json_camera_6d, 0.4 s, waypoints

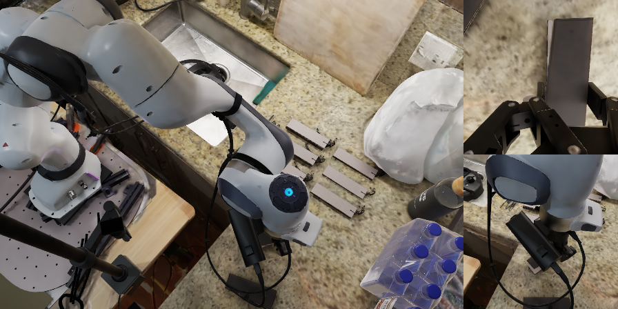R 105 205 954, 2 41 91, -31 -86 40, 44. Camera 1157, 0 -41 -91
{"arm": {"position": [0.105, 0.205, 0.954], "rotation": [-0.949, 0.294, -0.112, -0.314, -0.863, 0.396], "gripper": 0.044}}

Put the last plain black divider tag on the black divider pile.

{"arm": {"position": [0.081, 0.271, 0.916], "rotation": [-0.993, -0.109, 0.056, 0.122, -0.906, 0.406], "gripper": 0.003}}
